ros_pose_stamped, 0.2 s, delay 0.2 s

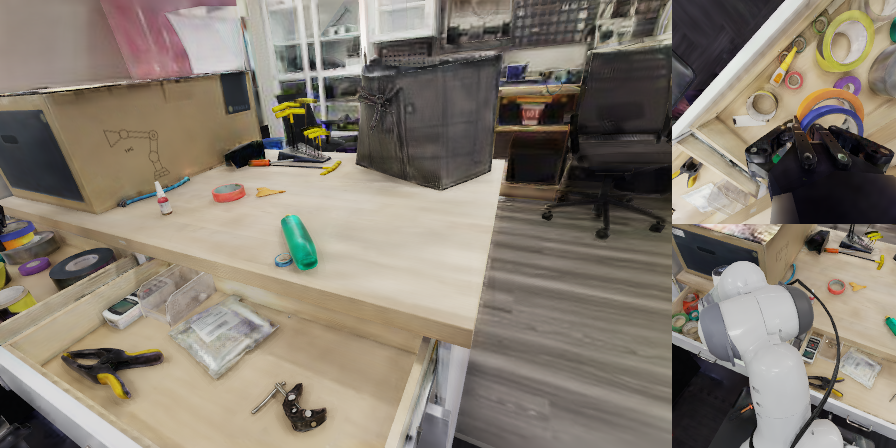R 430 426 0, 0 1 -100, 68 74 0, 17. Camera 176 -650 333, 79 42 -45, 43 -90 -9
pose: {position: {x: 0.4303, y: 0.4261, z: 0.0002}, orientation: {x: -0.363, y: -0.932, z: -0.002, w: 0.001}}
gripper: {position: 0.0168}

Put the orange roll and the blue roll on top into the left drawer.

pose: {position: {x: 0.4350, y: 0.4518, z: -0.0865}, orientation: {x: -0.396, y: -0.918, z: 0.000, w: 0.003}}
gripper: {position: 0.0003}
